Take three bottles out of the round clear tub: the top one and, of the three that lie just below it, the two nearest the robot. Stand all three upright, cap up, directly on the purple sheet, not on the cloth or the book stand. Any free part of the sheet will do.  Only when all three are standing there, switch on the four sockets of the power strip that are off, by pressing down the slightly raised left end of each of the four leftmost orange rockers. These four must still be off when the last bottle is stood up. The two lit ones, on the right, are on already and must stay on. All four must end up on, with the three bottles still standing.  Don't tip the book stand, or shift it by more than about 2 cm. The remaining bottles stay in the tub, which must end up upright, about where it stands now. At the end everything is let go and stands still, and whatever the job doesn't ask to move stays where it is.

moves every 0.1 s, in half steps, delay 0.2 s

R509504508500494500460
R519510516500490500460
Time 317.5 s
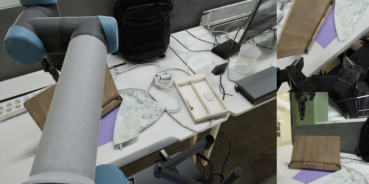C549 R443627370502600501596499473085

R546524541500472497460
R571538561499458496490
R606558591498440494469
R633572613497424492483
R652584629496414491495
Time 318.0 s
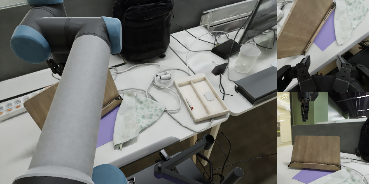C549 R447629375502600502598498483051

R663590637496406491495
R669594641493402490500
R673594643493402490500
R674596644493400490500
R673594647493400490500
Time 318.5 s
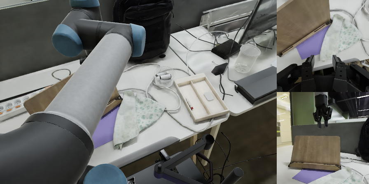C549 R469640394506600503596494527040

R672596648492400489500
R669598648490400490500
R665604649490402490500
R663610650490402490500
R657616652489402488500
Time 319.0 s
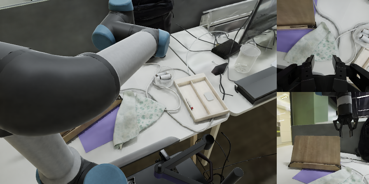C549 R494654417509600503570491571040

R653622653489400488500
R647628652487400490500
R641632651487402490500
R625628639487410490500
R611622627487416490500
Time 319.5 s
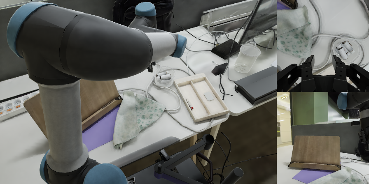C549 R517670440513599504525493597040

R587600599490434493500
R565578576491450494500
R543552548493468498500
R526534528496482498500
R514520512497490500500
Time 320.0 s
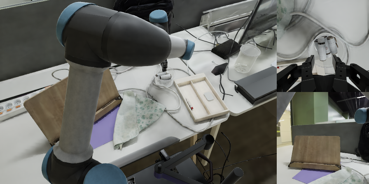C549 R532686458516599504485498599040

R508512504
R504508502
R503506500
R502504499
hold
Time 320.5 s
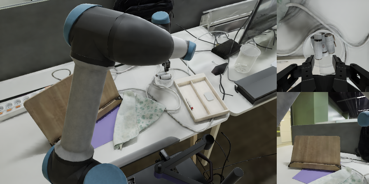C549 R535689461517599504479500598040

hold
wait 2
R500512490501500482492
R501524482504500465492
R502548479507500442492
R502568476509500428490
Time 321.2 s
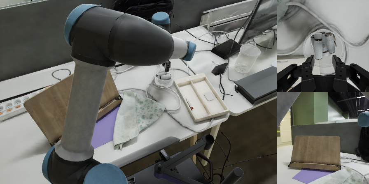C549 R535690460518598504478500598040

R498568481507500440500
R496562485505500456500
R494548489504500475500
R494538492502500489500
R494526495
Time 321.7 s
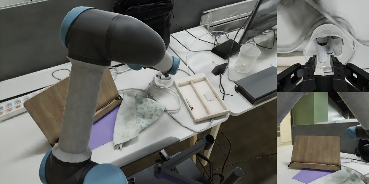C549 R536697458545589507479503598030

R495518496
R495512496
R496508498
R496504498
R497502500
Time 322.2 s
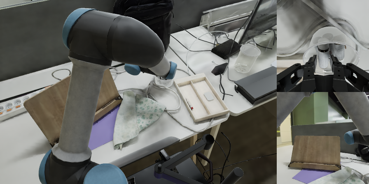C549 R536702457549587507479504598030

hold
hold
hold
hold
R500498500500500500470
R500498500500500500470
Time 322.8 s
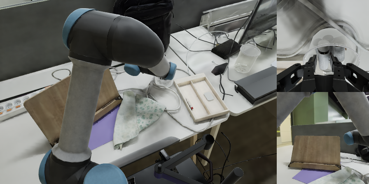C549 R535702457549587507479504598030

R500498500500500500470
hold
R500498500500500500478
R500498500500500500478
R500488500500500500478
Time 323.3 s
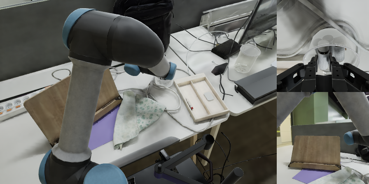C549 R535702457549587507479504598022

R500480500
R500452500
R501428502
R501420502
R501422504
R501440504
R501458504
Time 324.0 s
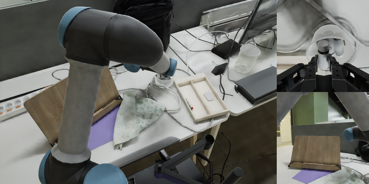C549 R535696457549587507479504598022

R501474504
R501484504
R501488504
R502492503
R502494503
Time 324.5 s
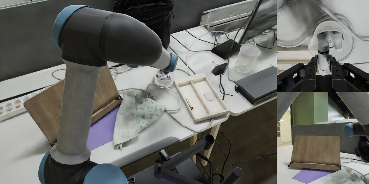C549 R535690457549587507479504598022

hold
hold
hold
hold
hold
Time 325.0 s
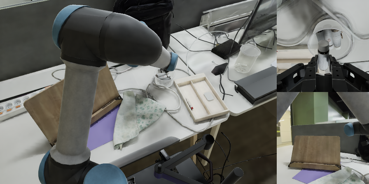C549 R535689457549587507479504598022

R494494492
R486486485
R460470457498500504490
R435458431494500509490
R399468393484498529490
R368480361475496546490
R346498338467494565490
R332510324460494580490
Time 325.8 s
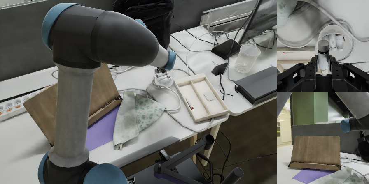C549 R531685452547588507479504598022

R326518316459492588490
R322520311458492594490
R321520309461492597490
R321520309462492599490
R322518311463494600490
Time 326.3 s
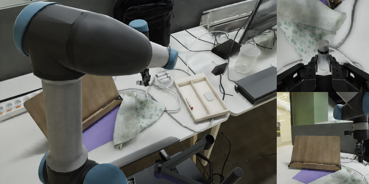C549 R505686426507599489471513595022

R322518311466494601490
R322516314467496602490
R322516314470496603490
R322520316473498603490
R323524318474500602490
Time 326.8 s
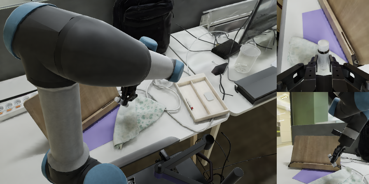C549 R479689398459586470460512591022

R332548336481502587490
R341572352484502572490
R373588388489502548490
R401600419493502530490
R436586448495502516490
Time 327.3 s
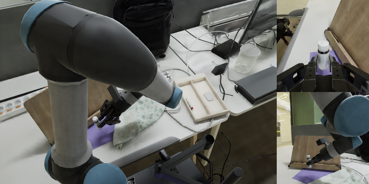C549 R454695373425554461455502589022

R460568467496502508490
R477548480
R488532487
R491520492
R494512492
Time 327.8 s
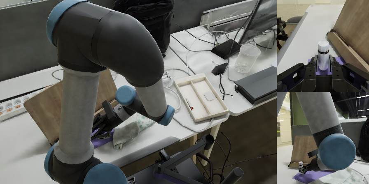C549 R444706366420546461456500590022

R494506492
R494504492
R495502494
R495502494
R496500495
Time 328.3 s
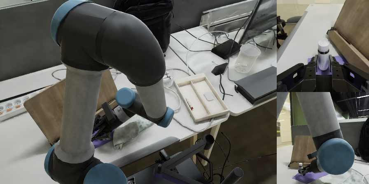C549 R444708365420545461456500590022

hold
hold
hold
hold
hold
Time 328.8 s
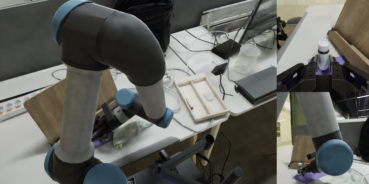C549 R443708364420545461456500590022

R501500502500500500519
R501500502500500500519
R501500502500500500519
R501498502502500499519
R509492506502500499513
R518484511
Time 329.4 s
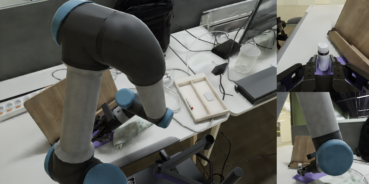C549 R443708364420545461456500590034

R542460523
R566440538
R595426573524488502500
R619420605547476502500
R633424633581454504500
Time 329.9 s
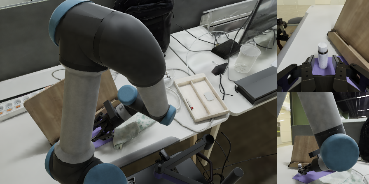C549 R447705367420545461456500590040

R639432651608436507500
R639438661625416506500
R637442665634404505500
R636444668634390502500
R638446669632382499500
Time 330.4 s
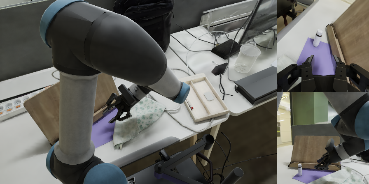C549 R466694386428559464437465569040

R639452671624374495500
R640458673618368491500
R642468671609360488500
R643478673601356484500
R644490672592350479500
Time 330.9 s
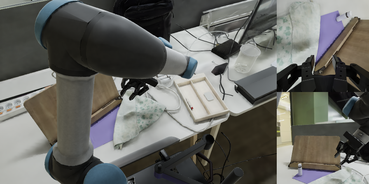C549 R486687410448581474418444488040

R647500672584346475500
R646512671574342472500
R648522669565338466500
R638526657554348465500
R629530645542356463500
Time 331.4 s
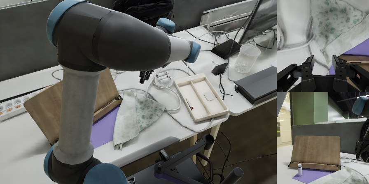C549 R508686436474595486456475414040

R602526616532386469500
R580522590521412474500
R552514559514442482500
R532508536507466490500
R517504520505482494500
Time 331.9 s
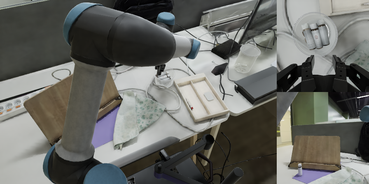C549 R525690455496600497519498402040

R508502511502490496500
R505502506
R504502505
R502502503
hold
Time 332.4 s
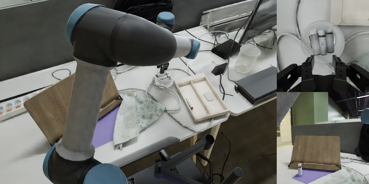C549 R528691458500600500530500405040

hold
hold
hold
R500508500495500516460
R499518498488498531460
R499536496475492564460
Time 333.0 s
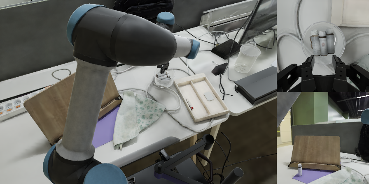C549 R528691459500600500531500405040

R498550494466488591490
R497560492465488596473
R494564492467490595487
R494556492477494570500
R494546492485498546500
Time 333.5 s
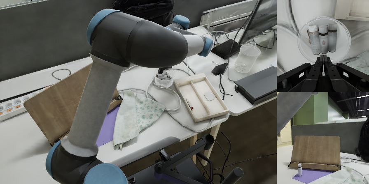C549 R528697459469594486536498407001

R495538494492500526500
R496532495495500514499
R496526495498500507499
R496522495
R498518494
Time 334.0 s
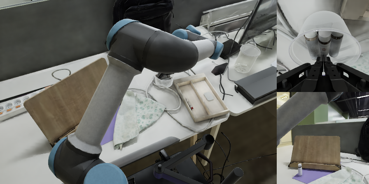C549 R527703458448583479538500407001

R499514496
R499508496
R499502496
R499494496
R499484496499500498499
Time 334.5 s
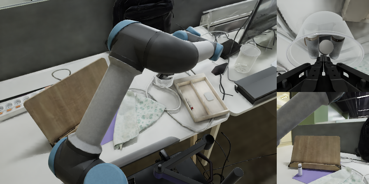C549 R527705458447582478538500407001

R506466498510500473499
R511446502522500446499
R522432506533500420499
R530424510541502404499
R530432510537502412499
R529442508533502425499
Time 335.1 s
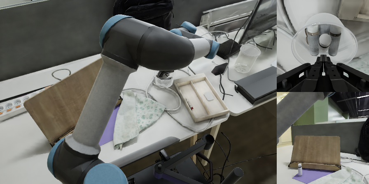C549 R528701458463592484539499408001

R519458506522502449499
R511472502514502469499
R506482498507500482499
R502490496504500492499
R499494496
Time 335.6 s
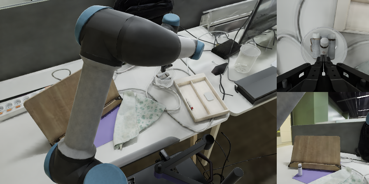C549 R532694460497600499538500407001

R499496496
R498496497
hold
hold
hold
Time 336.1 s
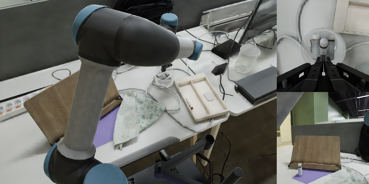C549 R532693460500600500538500407001

hold
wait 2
R511506504498502501532
R520508507500504500532
R534516512500506500532
R545522516500508500532
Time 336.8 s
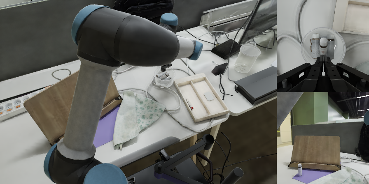C549 R532692460500600500538500407001

R544534515500508500519
R539544516500508500505
R528552511500506500500
R520554507
R514548505
